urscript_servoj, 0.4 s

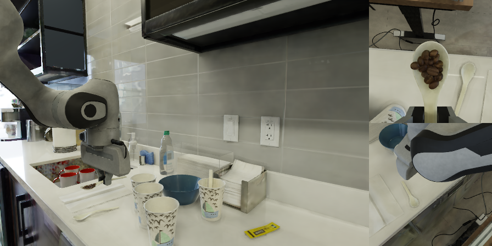R joints 22 -3 -4 -136 2 133 -123, 469 155 145, 0 3 -100, -7 100 3, 12. Camera 180 -421 367, 74 67 -9, 67 -74 0
servoj([0.3884, -0.0533, -0.0772, -2.3705, 0.0368, 2.3280, -2.1414])
rq_move(215)

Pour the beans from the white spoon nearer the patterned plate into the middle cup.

servoj([0.3054, 0.0328, -0.1171, -2.2417, 0.0059, 2.2776, -1.8246])
rq_move(227)
